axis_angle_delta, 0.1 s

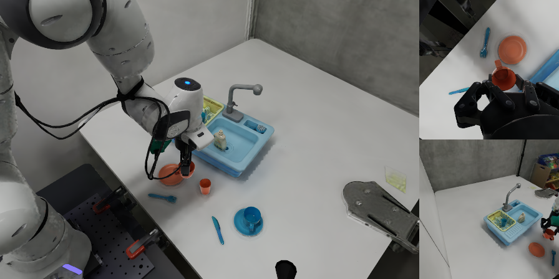R 432 23 120, -8 3 -100, 69 72 -3, 58. Camera 98 -436 878, 47 48 -74, 72 -69 1

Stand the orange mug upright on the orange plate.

position: -0.8 3.6 -1.1; rotation: -0.30 -0.67 -0.68 2.3; gripper: 1.8
